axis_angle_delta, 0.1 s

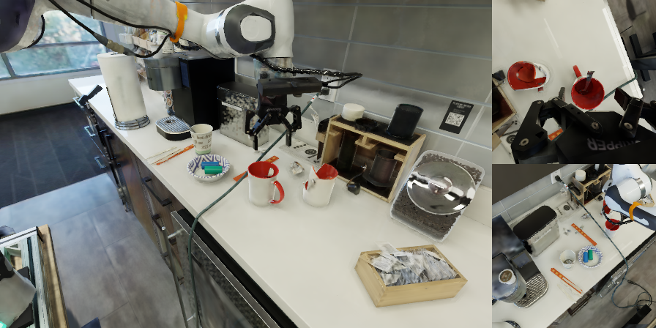R 660 -184 197, -9 -19 -98, -91 41 1, 88. Camera 242 -586 515, 53 65 -54, 78 -63 1

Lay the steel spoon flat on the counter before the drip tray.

position: -1.0 -0.6 -1.5; rotation: 0.00 0.00 1.00 3.3; gripper: 4.8
